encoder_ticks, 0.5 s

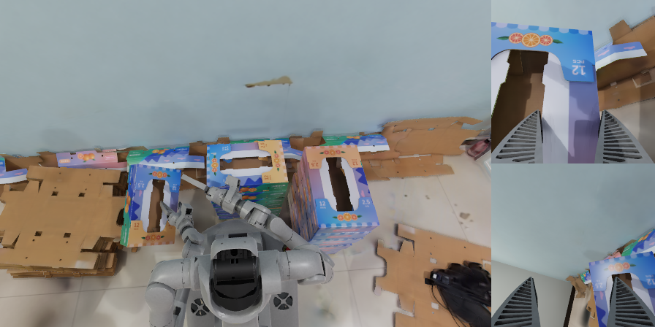R joints -52 -29 -34 -148 102 -13 -39, 399 180 708, 57 82 -8, 23 -25 -94, 119. L joints 85 12 14 -135 17 54 30, 433 348 388, 77 48 -43, 14 -78 -61, 93. Camera -142 -30 1746, 50 -2 -86, -7 -100 -1
1455,1724,1656,358,3213,1905,1604,119,3018,2183,2206,512,2242,2665,2390,93

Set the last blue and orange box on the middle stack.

1528,1829,1568,448,3214,1891,1541,120,2998,2185,2247,516,2287,2691,2430,86
